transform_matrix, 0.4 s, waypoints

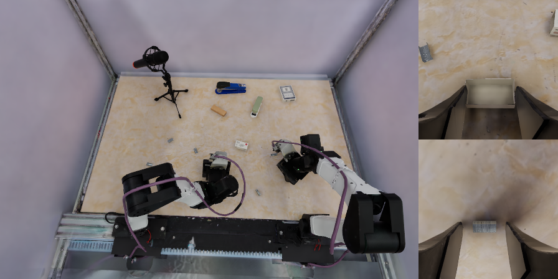R 224 -281 19, 24 23 -94, 69 -72 0, 49. L 262 28 26, 95 -1 -32, -3 -100 -5, 54. Camera -88 31 913, 46 3 -89, 4 -100 -1
right matrix: 0.677 0.695 0.242 0.224 0.655 -0.719 0.233 -0.281 0.336 0.001 -0.942 0.019; gripper: 0.049
left matrix: 0.314 -0.029 0.949 0.262 -0.053 -0.999 -0.013 0.028 0.948 -0.046 -0.315 0.026; gripper: 0.054

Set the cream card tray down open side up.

right matrix: 0.677 0.695 0.242 0.225 0.655 -0.719 0.233 -0.281 0.336 0.001 -0.942 0.019; gripper: 0.048
left matrix: 0.279 0.002 0.960 0.263 -0.010 -1.000 0.005 0.028 0.960 -0.011 -0.279 0.023; gripper: 0.052
